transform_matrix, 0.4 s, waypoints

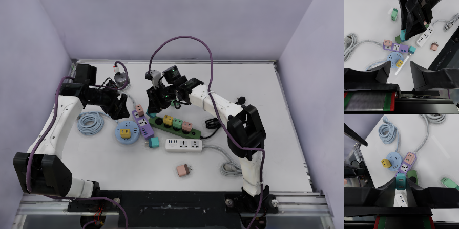R 353 90 143, 14 77 -62, 80 -46 -39, 26. L 309 193 204, 34 -64 -69, -78 -61 18, 63. Camera -162 -4 934, 52 1 -85, 1 -100 -1
right matrix: 0.588 0.797 0.138 0.353 0.442 -0.460 0.770 0.090 0.677 -0.392 -0.623 0.143; gripper: 0.026
left matrix: 0.530 -0.775 0.343 0.309 -0.472 -0.606 -0.640 0.193 0.704 0.178 -0.688 0.204; gripper: 0.063

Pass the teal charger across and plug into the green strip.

right matrix: 0.336 0.918 0.209 0.367 0.691 -0.392 0.608 0.084 0.640 -0.060 -0.766 0.133; gripper: 0.000
left matrix: 0.536 -0.775 0.335 0.308 -0.472 -0.604 -0.643 0.193 0.700 0.186 -0.689 0.202; gripper: 0.064
